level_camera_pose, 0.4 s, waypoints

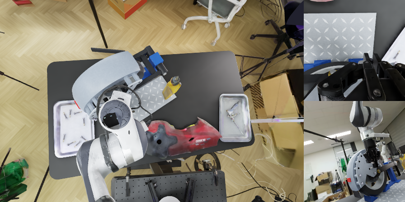R -75 678 35, -9 100 3, -85 -6 -53, 13. Camera 904, 13 98 17, 99 -13 0
R481669259491600503415494447013

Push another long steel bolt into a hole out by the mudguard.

R479670263490599503417493445000
